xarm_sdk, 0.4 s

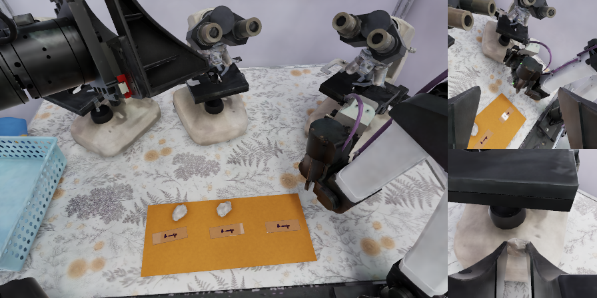R 357 -310 97, 73 -68 -5, -68 -73 -3, 22. L 217 42 398, 59 -80 -10, -67 -56 49, 87. Camera -47 -2 571, 61 -2 -79, -5 -100 -1
right.set_servo_cartesian([357.5, -309.7, 97.5, -147.9, -86.3, -75.2])
right.set_gripper_position(219)
left.set_servo_cartesian([216.8, 41.6, 397.7, 101.6, -60.1, 26.4])
left.set_gripper_position(850)

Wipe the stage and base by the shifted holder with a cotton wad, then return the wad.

right.set_servo_cartesian([364.9, -316.8, 97.6, -141.0, -85.9, -85.2])
right.set_gripper_position(0)
left.set_servo_cartesian([216.8, 41.6, 398.0, 101.5, -60.2, 26.4])
